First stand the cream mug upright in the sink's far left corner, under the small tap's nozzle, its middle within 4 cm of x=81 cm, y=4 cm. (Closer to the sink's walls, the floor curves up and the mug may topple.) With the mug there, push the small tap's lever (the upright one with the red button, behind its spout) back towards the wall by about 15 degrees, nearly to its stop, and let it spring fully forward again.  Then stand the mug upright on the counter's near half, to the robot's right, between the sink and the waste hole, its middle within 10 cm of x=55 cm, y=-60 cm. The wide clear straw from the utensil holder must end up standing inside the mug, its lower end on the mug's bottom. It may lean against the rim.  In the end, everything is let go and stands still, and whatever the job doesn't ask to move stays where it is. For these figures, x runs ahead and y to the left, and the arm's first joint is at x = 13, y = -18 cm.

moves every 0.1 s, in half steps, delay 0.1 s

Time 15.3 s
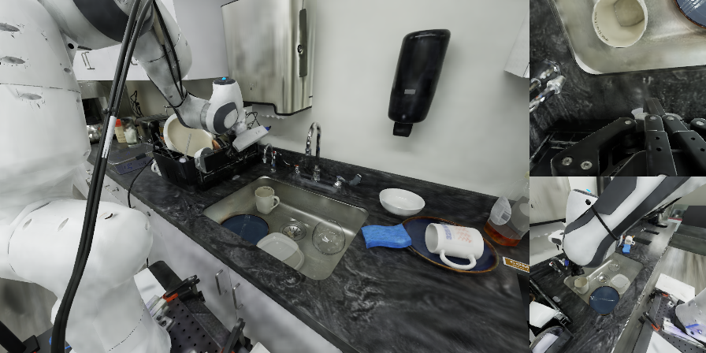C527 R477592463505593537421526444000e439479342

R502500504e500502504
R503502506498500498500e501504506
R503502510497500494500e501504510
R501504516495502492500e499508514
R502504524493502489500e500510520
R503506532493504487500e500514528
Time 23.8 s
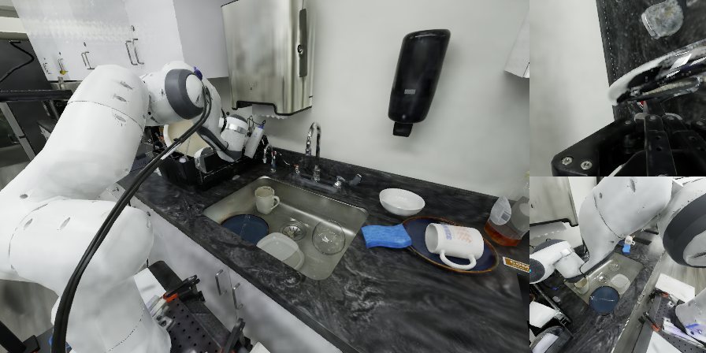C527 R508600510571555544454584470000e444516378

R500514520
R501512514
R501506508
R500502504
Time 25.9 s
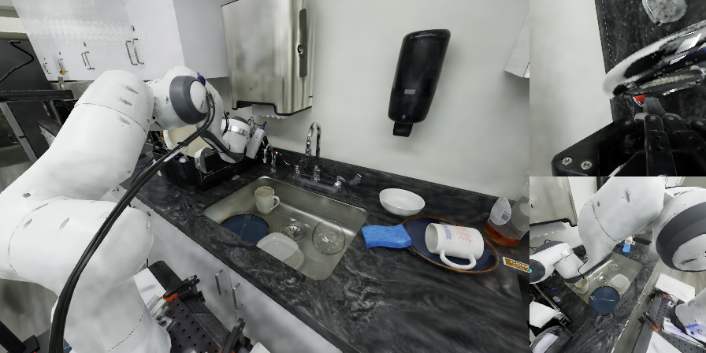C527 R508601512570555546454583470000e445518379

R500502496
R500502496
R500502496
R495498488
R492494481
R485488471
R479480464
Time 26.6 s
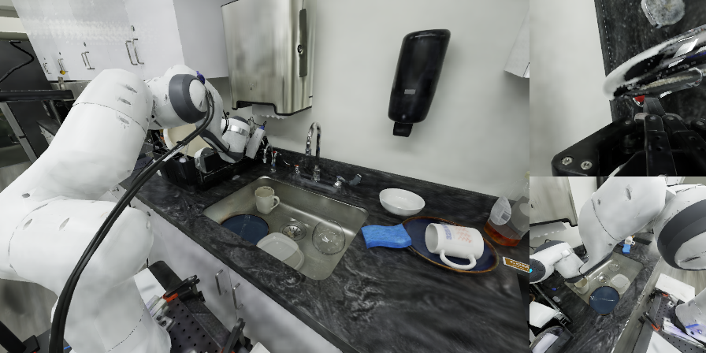C527 R507601511569556546454583469000e444516378

R462470461
R450460462
R434446456
R425436446504500498500
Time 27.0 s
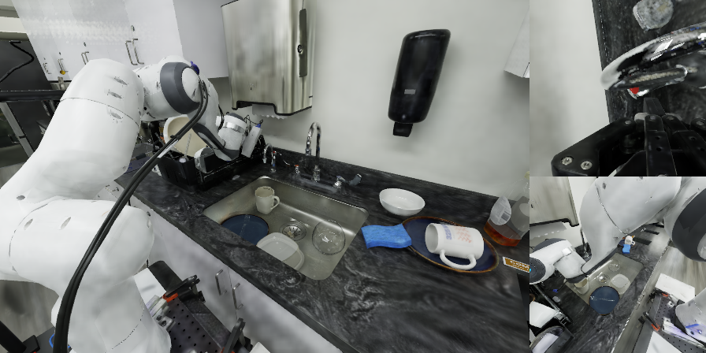C527 R501597507568557546453582467000e442509375

R430436432502500502500
R437438419501500506500
R448446416499500508500
R458464409496502520527
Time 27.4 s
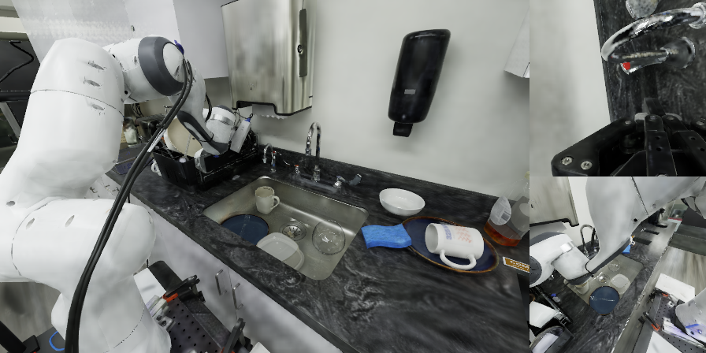C527 R490589500565559548452581465000e438499367

R459482405491502533527
R466500409486502543524
R474506414484502548514
R481510419484502548505
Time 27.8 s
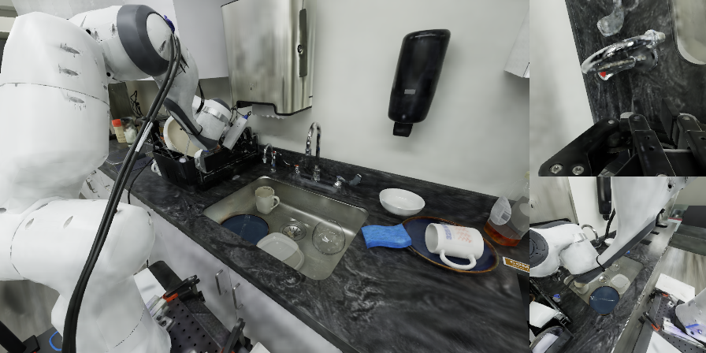C527 R484588487553573542437568461027e439489358

R481514425486502547500
R482518429486502545500
R482522431486502545500
R488528433486502545500
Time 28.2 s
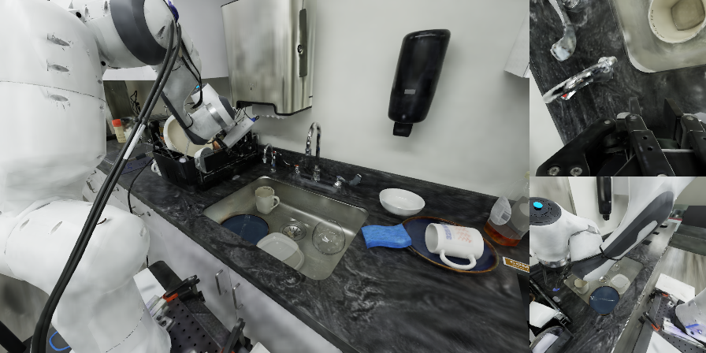C527 R480592477533588535422546458027e444485351

R492534432484502546500
R504550435484502544500
R511564439485504539500
R514560451487504531500
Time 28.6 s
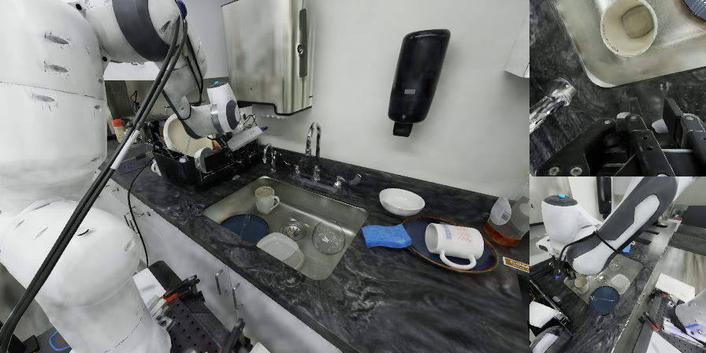C527 R479599466512595528414524456027e448484348

R521570468490502523500
R524580482493502517500
R529584491495502514500
R526568502497502510500
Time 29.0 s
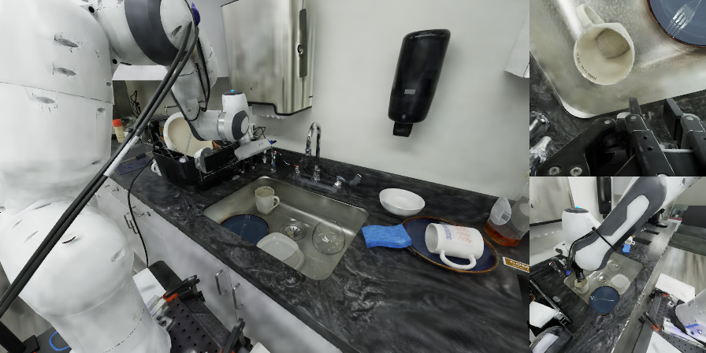C527 R481607460504597523412514455027e452485348

R527560510501502508500
R526548516503502506500
R524542520503502506500
R524538522503504506500
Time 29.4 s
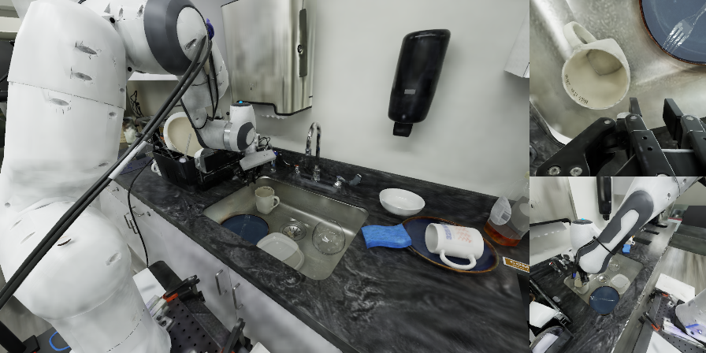C527 R484617457500598521411510455027e457488351

R524534524505504506500
R524528524504504504500
R522526524
R522524524
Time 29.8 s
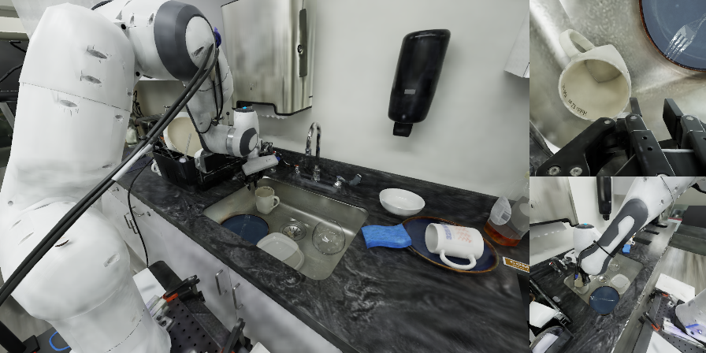C527 R485621456499598520411508455027e459490352

R522524524502502504500
R522522522
R522518522
R518512524
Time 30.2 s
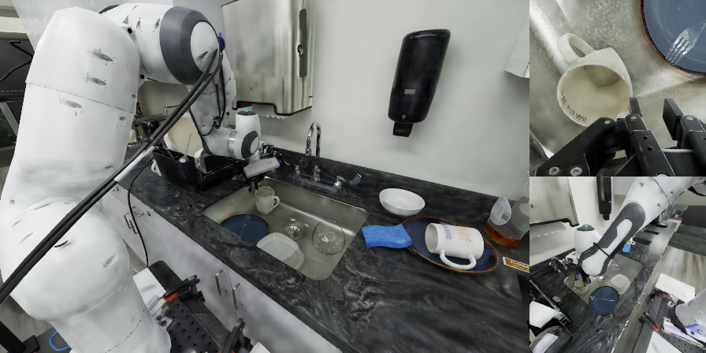C527 R486623456498598520411507455027e460492353

R516508525
R514506525
R514506521
R509506513
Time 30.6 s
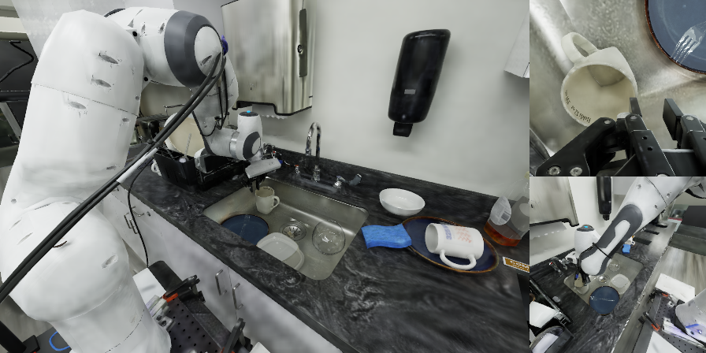C527 R487624458498598521411507456027e461493354

R505506508
hold
hold
R498496498
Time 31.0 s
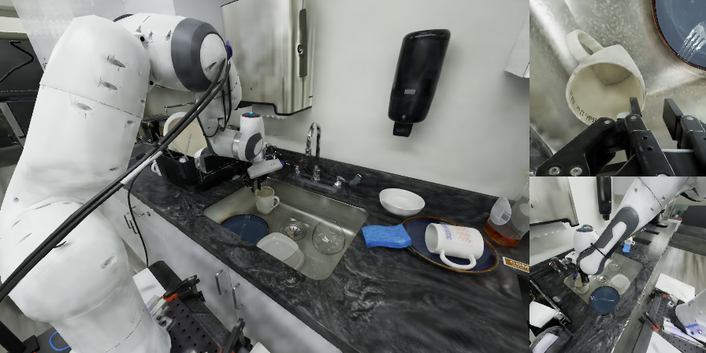C527 R488625459497598521410507456027e462494355

R498496496
R500496496
R500496496
R500496496
R500496496
R500496496
R500496496
R500498496
R500498496
R500498496
R499500494
R499500494
R499500494
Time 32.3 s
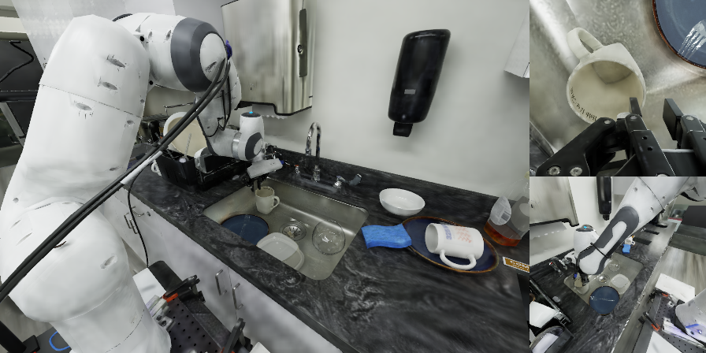C527 R488624459497598522410507456027e462494355

hold
hold
hold
hold
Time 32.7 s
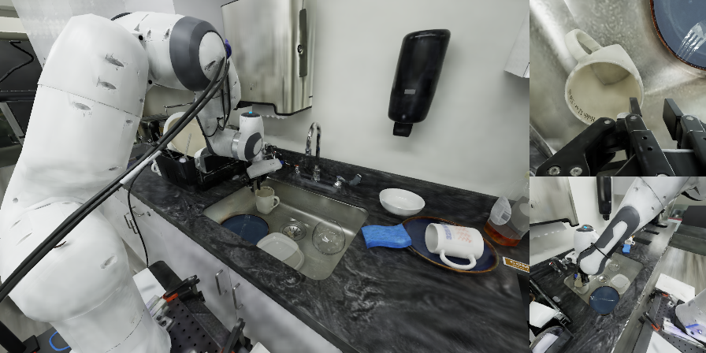C527 R488624459497598521411507456027e462494355

hold
R501518508
R499536514
R498552520
R496560526
R497560530
R499554534
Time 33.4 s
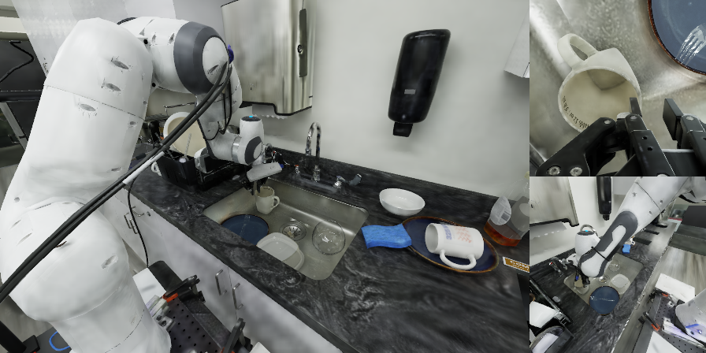C527 R487630459496598521410506456027e463496356

R503544534
R505538532
R507536530
R504534528
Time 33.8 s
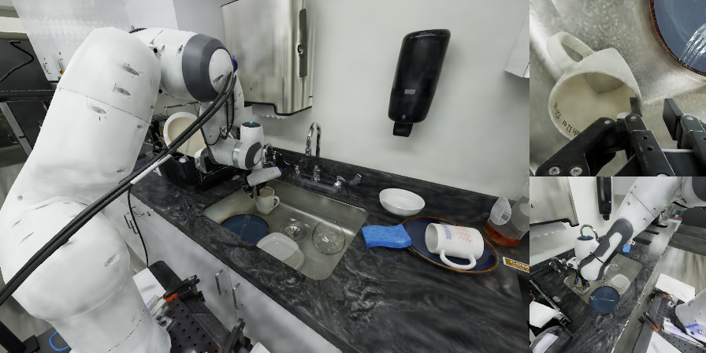C527 R487634460496598521411506456027e464499359

R504536526
R504532526
R504526524
R504522522
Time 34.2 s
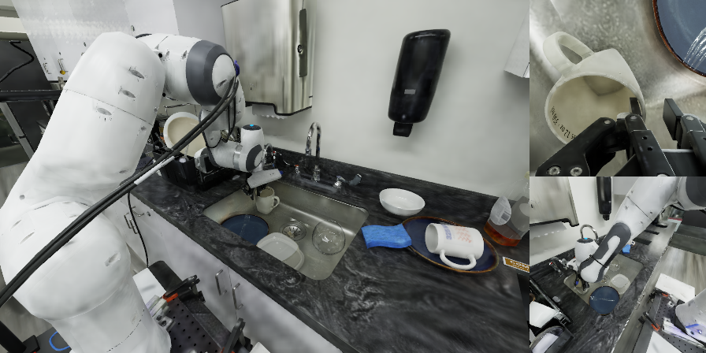C527 R487636461496598521411506455027e465501360

R504518522
R504516520
R504516520
R504514518
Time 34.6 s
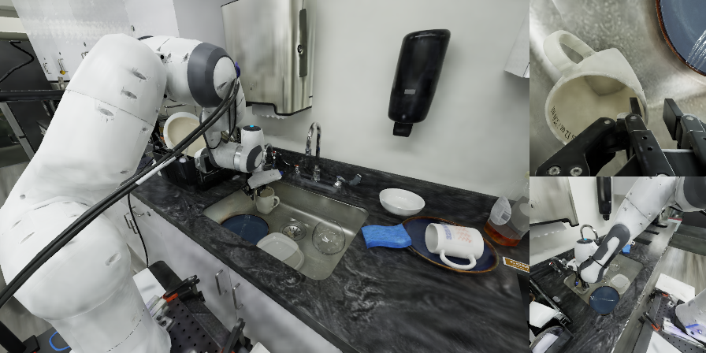C527 R487637462497598521411507455027e465502361

R501512514502502498473
R501506508502502500473
R502502502500502500476
R502498498500500500486
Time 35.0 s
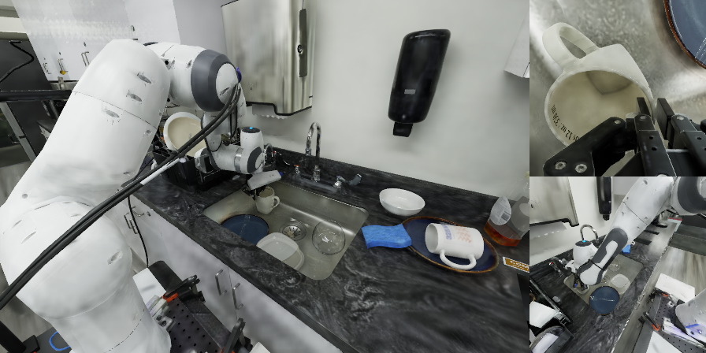C527 R487639464497598522410508456006e465504363

R500496496500500500494
R500496496500500500494
R500496496500500500494
R500496496
R500496496
R500496496
R500496496
R500496496
R500496496
R500496496
R500496496
R500496496
R500496496
R500496496
R500496498
R500496500
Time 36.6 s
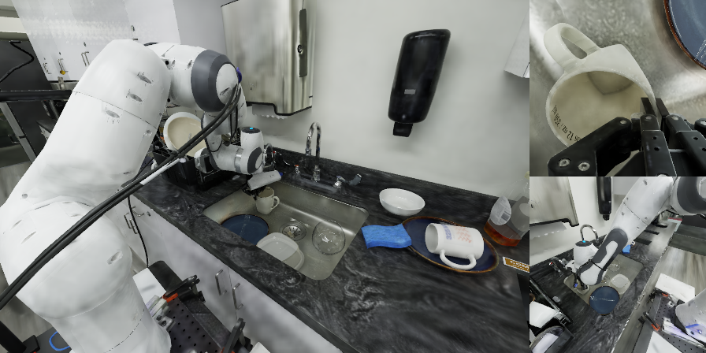C527 R487639463497598522410507456006e465504363

R500496502
R500496502
R500496502
hold
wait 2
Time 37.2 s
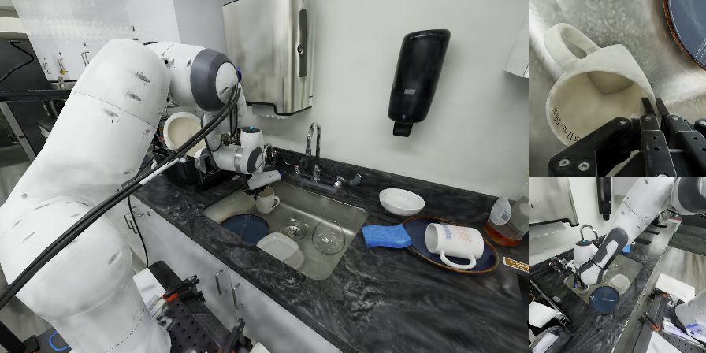C527 R487639463498598522410508456006e465503362

hold
R500480496
R499460490
R498424480498502500494
R497396470
R494368456492510503494
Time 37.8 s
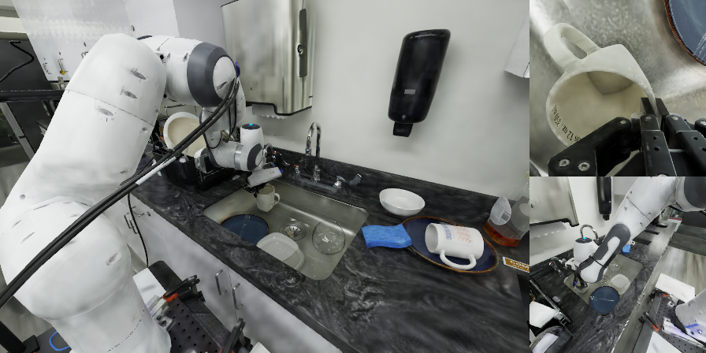C527 R488632463498597523410509456006e463499358

R491348447490518503494
R492338436488524503494
R492336430488526503494
R508352411488532505494
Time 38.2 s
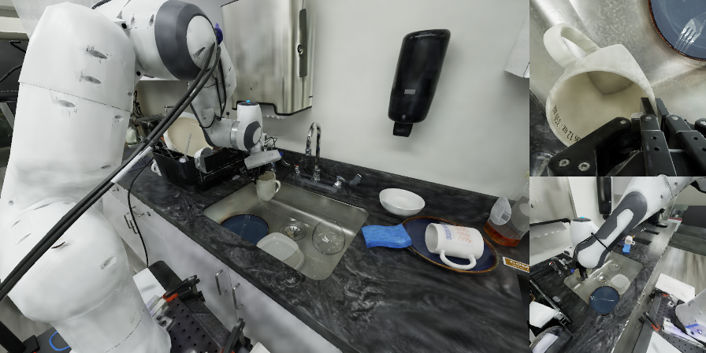C527 R489609457501598519407508465006e457487348

R523368398490538505494
R537408394495538507494
R543442398496536504494
R544466406496534504494
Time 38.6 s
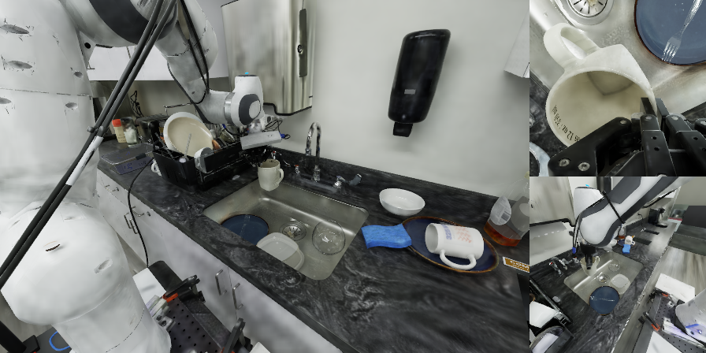C527 R494593445503599516402507479006e450478337

R530482431499526506494
R531488437499524506494
R535488439501524506494
R542488432500526504494
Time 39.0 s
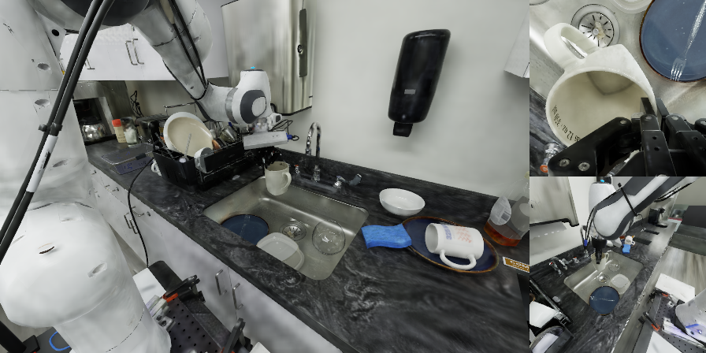C527 R501591432505599514400506493006e446475330

R537486444502522504494
R539486442502524504494
R541484442504526504494
R547486438504528504494
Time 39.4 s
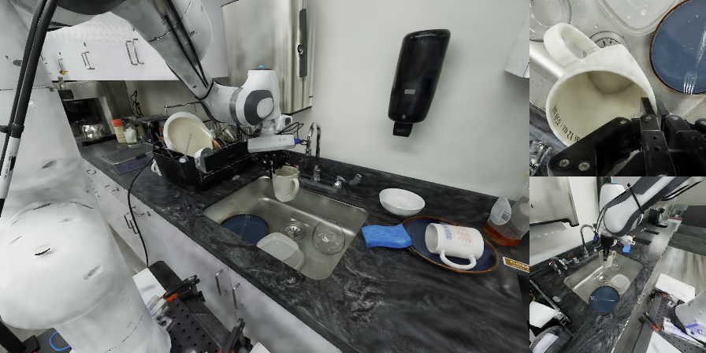C527 R508591421506599512400505505006e445474326

R540486450504524502494
R542486448504524502494
R544486448504524502494
R549486441504526502494
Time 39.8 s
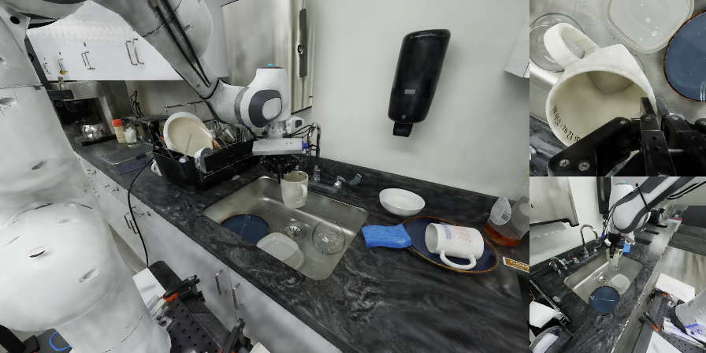C527 R515590411507599511402505517006e443472322

R542486454504522502494
R544486452506524501494
R546486450506524501494
R553486443506526501494
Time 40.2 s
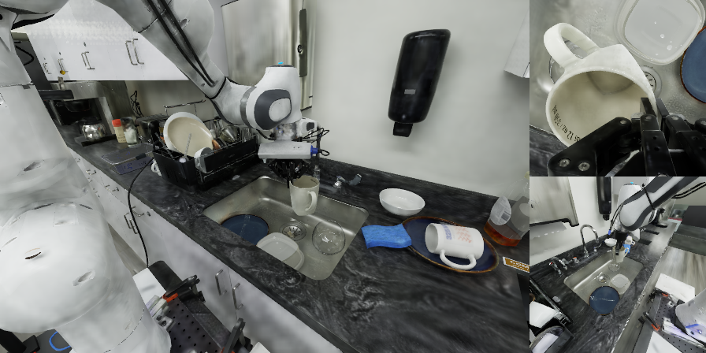C527 R523590400508599510405505530006e442472318

R546488454504522500494
R548488454504524500494
R550488451504524500494
R557486443504526500494
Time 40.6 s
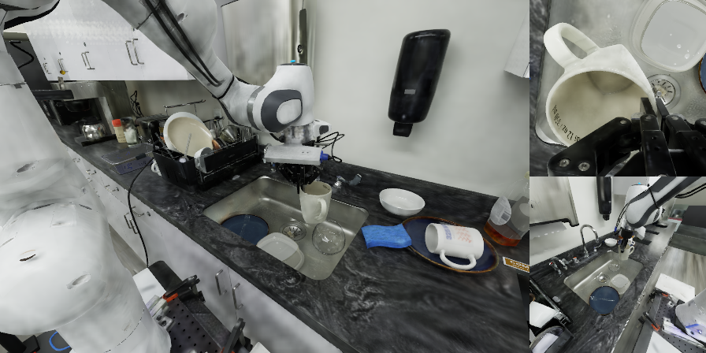C527 R529589390509599509409505542006e442471316

R550486451504522500494
R554486449504522500494
R554486447502524500494
R559488441502526500494
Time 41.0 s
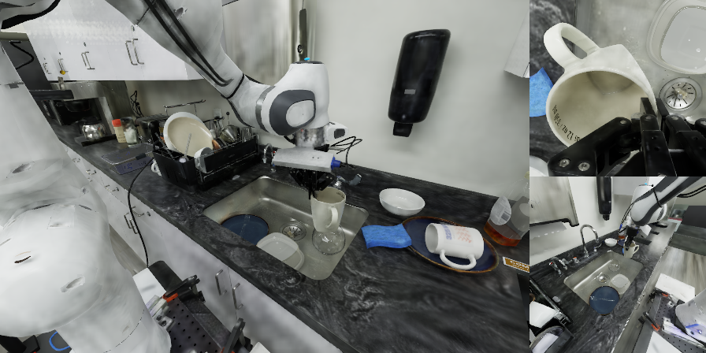C527 R537588380510599509415504553006e443471314

R550488451502522498494
R554488449502522498494
R557486447502524498494
R565486438500526498494
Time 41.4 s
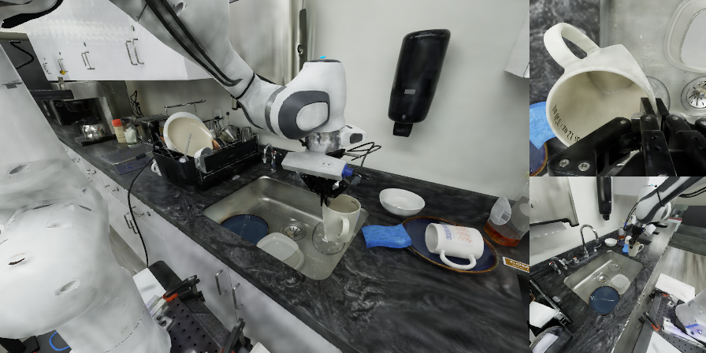C527 R543588370511599508422503563006e443471313

R560486448500520498494
R564484448500520498494
R568484448500522498494
R575486441500526498494
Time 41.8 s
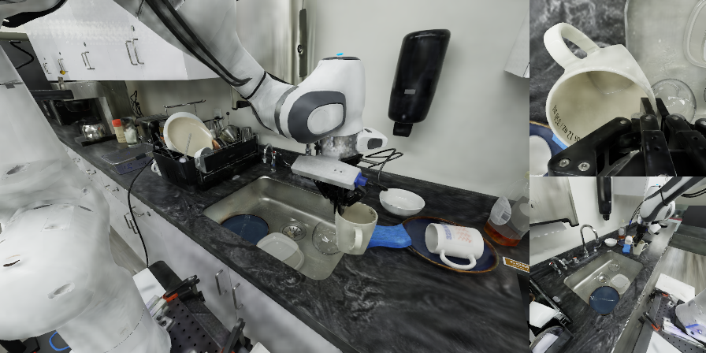C527 R549587360513599507430504572006e444471311

R568490452498522500494
R572494447498522500494
R573496445498522502494
R579498439496524502494
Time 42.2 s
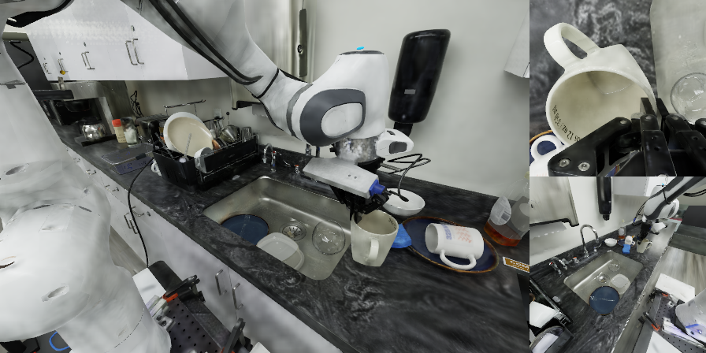C527 R556586351515599507440504580006e446471311

R568498452496520502494
R570508452496518502494
R572518449496518502494
R572524447496518502494
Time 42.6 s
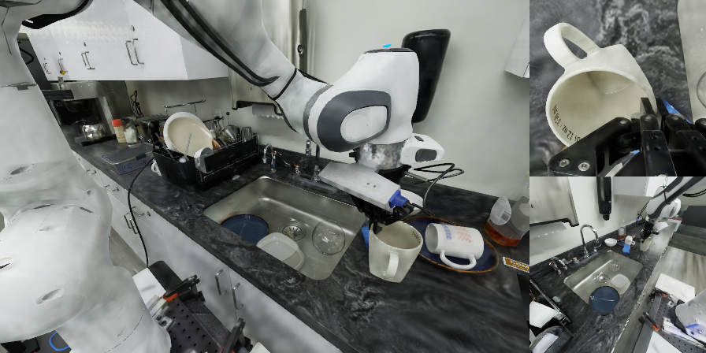C527 R563587341515599505449504586006e450472311

R574538449498516502494
R571546460498512502494
R566550472500510500494
R559542487500506500494
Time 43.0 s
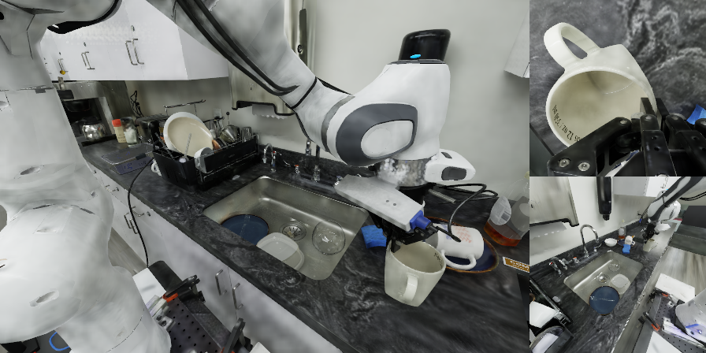C527 R569592332514599502456505590006e456474312

R548540498
R541534506
R535530511
R533522511
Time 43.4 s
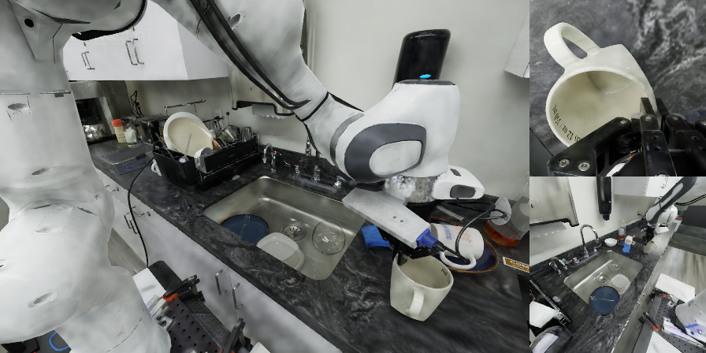C527 R571598331514599501458505590006e460476314

R529518509
R525516508
R523512508
R521512506
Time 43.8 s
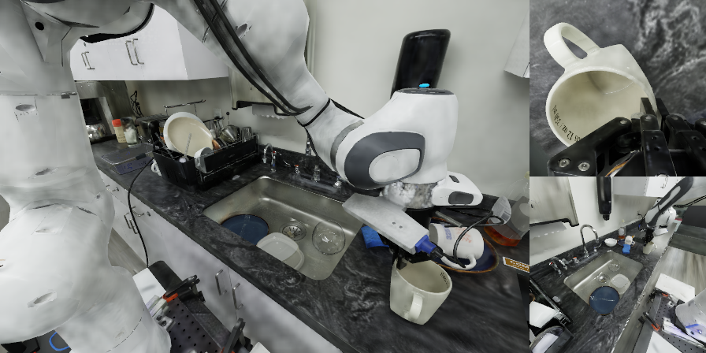C527 R572600331514599501458505591006e462477315

R516512505
R514514503
R514518503
R516514503
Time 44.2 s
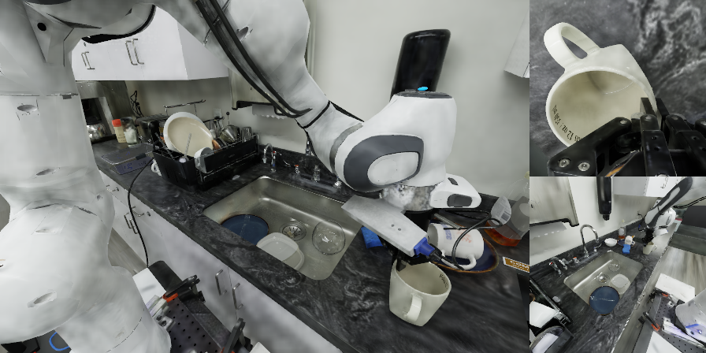C527 R571601331514599501458505591006e462477315

R518512504
R518508504
R521506506
R521504506
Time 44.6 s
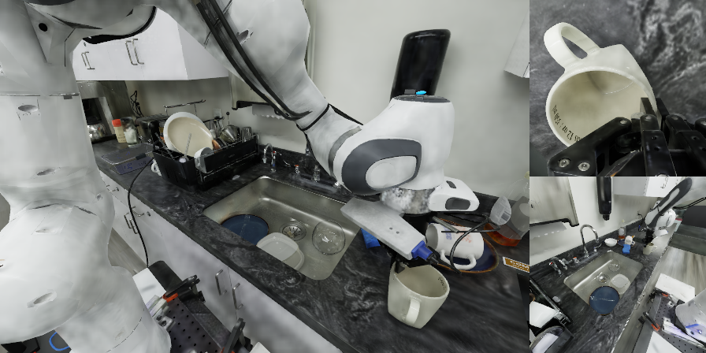C527 R571602330514599501458505591006e462477315

R521504506
R518504504
R516504503
R514502503
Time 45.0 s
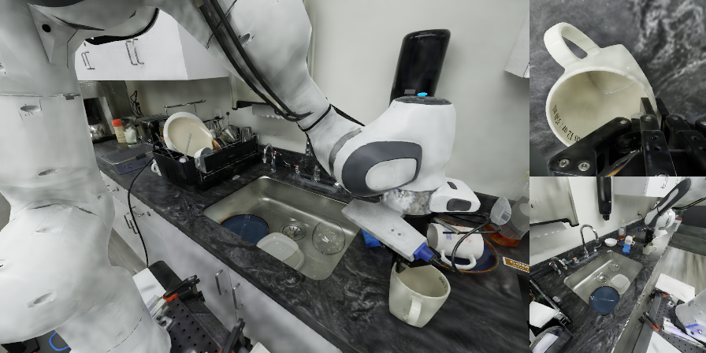C527 R572602331514599502457504590006e463477315

R508500501
R504498502
hold
R496498502
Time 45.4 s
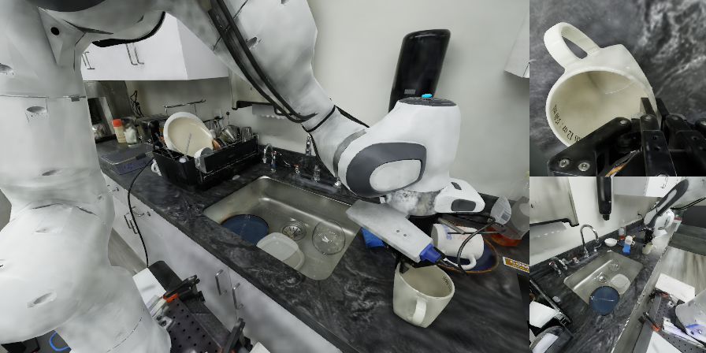C527 R574603331515599502457505590006e464478316

R494498501
R494500501
R494498501
R494498501
R494500501
R494500501
R494500501
R494500501
R494500501
R496498500
R496498500
R496498500
R496498500502500500521
R496498500502500500521
